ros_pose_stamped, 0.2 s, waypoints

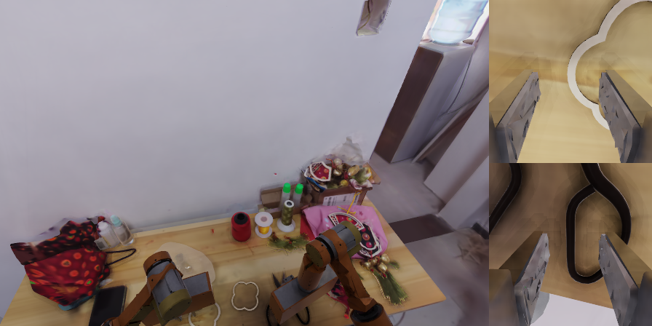R 502 -124 36, 0 0 -100, 49 -87 0, 23. L 481 162 38, 1 1 -100, 33 -94 0, 28. Base. Camera 291 -4 720, 75 3 -66, 2 -100 -2
right_pose: {position: {x: 0.5020, y: -0.1242, z: 0.0357}, orientation: {x: -0.968, y: -0.252, z: 0.001, w: 0.001}}
right_gripper: {position: 0.0235}
left_pose: {position: {x: 0.4813, y: 0.1616, z: 0.0379}, orientation: {x: -0.986, y: -0.166, z: -0.006, w: 0.003}}
left_gripper: {position: 0.0281}
base: {forward: 0.0000, left: 0.0000, turn_left: 0.000}

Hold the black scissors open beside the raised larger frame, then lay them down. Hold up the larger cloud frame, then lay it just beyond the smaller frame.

right_pose: {position: {x: 0.5020, y: -0.1242, z: 0.0357}, orientation: {x: -0.968, y: -0.251, z: 0.002, w: 0.000}}
right_gripper: {position: 0.0239}
left_pose: {position: {x: 0.4810, y: 0.1624, z: 0.0372}, orientation: {x: -0.986, y: -0.165, z: -0.005, w: 0.004}}
left_gripper: {position: 0.0277}
